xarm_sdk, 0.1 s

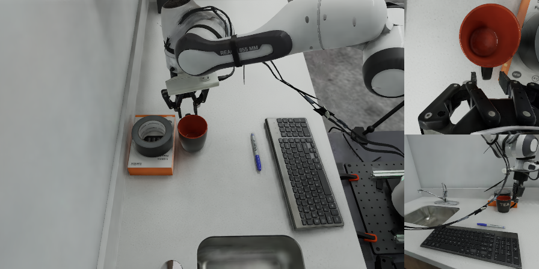R 679 -258 72, -4 16 -99, 98 20 0, 41. Camera 665 405 865, -3 -59 -81, -100 5 0
arm.set_servo_cartesian([678.5, -258.1, 72.4, -179.7, -9.7, 101.4])
arm.set_gripper_position(419)

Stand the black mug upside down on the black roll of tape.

arm.set_servo_cartesian([677.2, -254.0, 58.8, -179.8, -10.0, 101.3])
arm.set_gripper_position(414)
